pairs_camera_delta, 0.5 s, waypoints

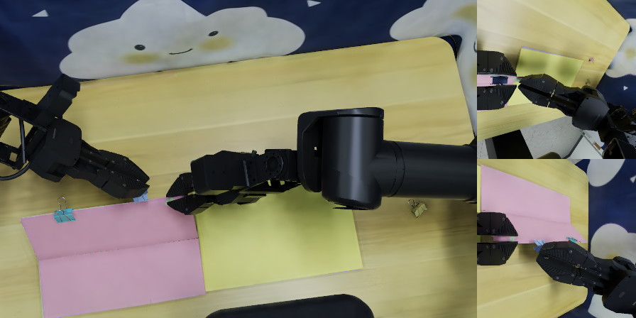R -104 67 912, -70 26 66, -16 -96 22, 9. L -166 42 886, 76 39 53, 13 70 -70, 14. Camera 1018, 0 -22 -98

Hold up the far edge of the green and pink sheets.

R: position x=+2 y=+8 z=-12 rotation rx=-0.1 ry=-0.1 rz=+0.1 grip=-9 | L: position x=+0 y=+0 z=+0 grip=-14
